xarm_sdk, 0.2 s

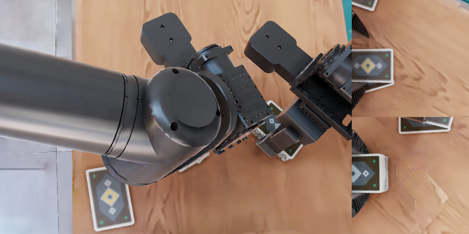R 314 -110 23, 0 1 -100, 71 -70 0, 53. L 302 48 20, 0 1 -100, 46 -89 -1, 69. Camera 150 194 696, 26 -20 -94, -6 -98 19
right.set_servo_cartesian([314.1, -110.1, 23.4, -179.8, -0.2, 45.3])
right.set_gripper_position(477)
left.set_servo_cartesian([301.8, 47.5, 20.3, -179.6, 0.1, 27.3])
left.set_gripper_position(624)

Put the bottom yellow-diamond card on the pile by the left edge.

right.set_servo_cartesian([315.1, -110.7, 24.1, -179.8, -0.2, 45.2])
right.set_gripper_position(421)
left.set_servo_cartesian([308.3, 42.2, 19.0, -179.5, 0.1, 28.2])
left.set_gripper_position(630)
